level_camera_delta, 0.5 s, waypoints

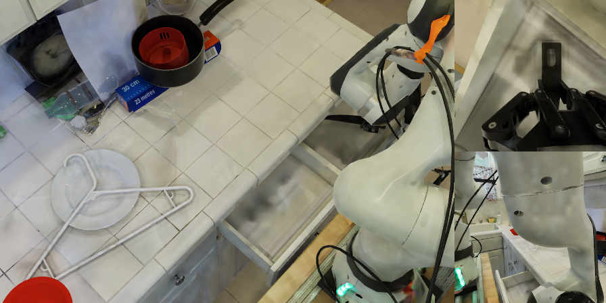R 411 1229 788, -5 98 20, -14 19 -97, 28. Camera 1077, 0 87 49, 100 0 0

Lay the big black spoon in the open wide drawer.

R495500498499502502472
